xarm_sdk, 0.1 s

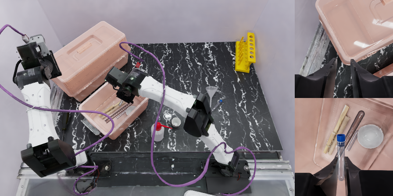R 288 146 154, 49 15 -86, -37 -86 -36, 10. L 336 426 297, 76 27 -59, 34 -94 1, 26. Camera -176 11 941, 50 3 -86, 1 -100 -3
right.set_servo_cartesian([287.7, 145.7, 154.4, -157.4, -21.4, -31.7])
right.set_gripper_position(97)
left.set_servo_cartesian([336.1, 426.4, 297.2, 179.0, -53.5, 21.0])
left.set_gripper_position(239)

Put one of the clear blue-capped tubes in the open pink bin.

right.set_servo_cartesian([289.9, 166.4, 101.3, -159.9, -23.5, -33.7])
right.set_gripper_position(0)
left.set_servo_cartesian([336.2, 426.4, 297.1, 179.0, -53.4, 20.9])
